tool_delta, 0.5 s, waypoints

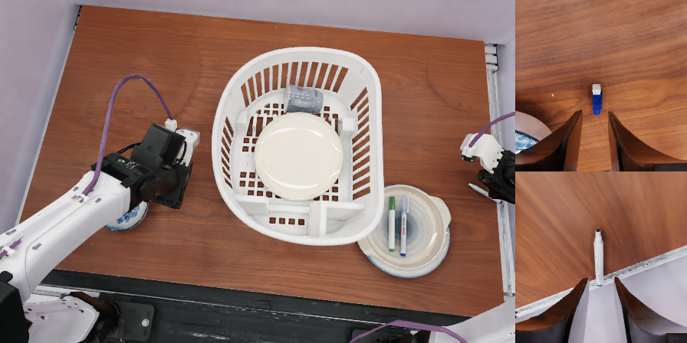R 532 733 162, -12 99 12, 54 -4 84, 28. L -186 736 146, 9 97 23, 95 -1 -31, 28. Camera 778, 0 96 26, 100 0 0

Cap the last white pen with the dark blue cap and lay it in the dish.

R495499525506500500501 L495500525501491500501
